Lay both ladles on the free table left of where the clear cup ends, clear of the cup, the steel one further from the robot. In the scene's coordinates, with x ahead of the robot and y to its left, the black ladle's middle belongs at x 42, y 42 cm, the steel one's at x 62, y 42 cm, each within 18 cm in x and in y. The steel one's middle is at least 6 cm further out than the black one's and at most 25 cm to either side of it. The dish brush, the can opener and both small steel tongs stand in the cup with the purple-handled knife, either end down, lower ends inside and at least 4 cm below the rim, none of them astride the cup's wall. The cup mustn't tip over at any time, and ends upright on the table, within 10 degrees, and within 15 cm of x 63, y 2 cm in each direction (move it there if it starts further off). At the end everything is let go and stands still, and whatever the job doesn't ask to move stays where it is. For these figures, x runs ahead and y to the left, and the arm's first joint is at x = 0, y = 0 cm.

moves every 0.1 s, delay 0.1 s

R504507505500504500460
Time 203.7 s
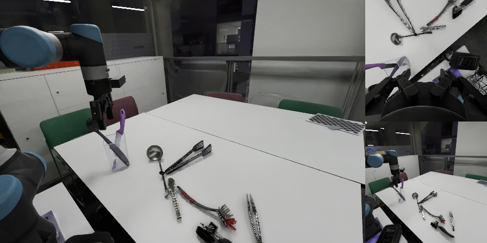C524 R429562391496600499510499401085

R507514509500509500460
R516533522500521500460
R524550534500532499490
R532567544499542499461
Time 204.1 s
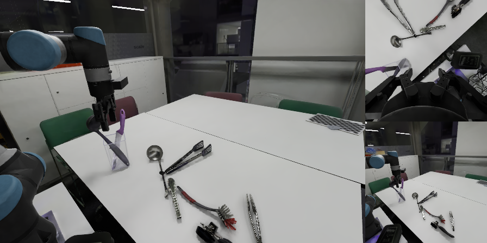C524 R431565393497600500503500400067

R537578552499549499475
R539584556499553499490
R540588558499555499490
R540590559499556500500
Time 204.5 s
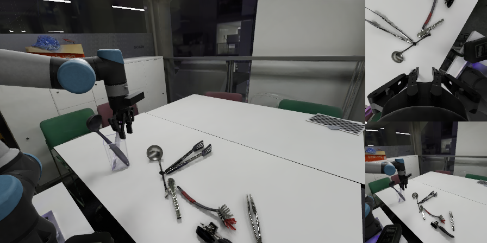C524 R440582405498600500465499406037

R540591559499556500500
R540591558499556500500
R541590558499556499500
R537583553499551499500
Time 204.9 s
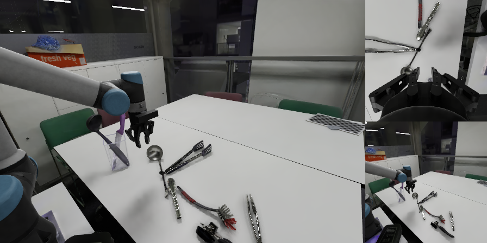C524 R451603419499600500426499432035

R534575549499546499500
R526559538500536499500
R520546529500528499500
R512530519500518500500
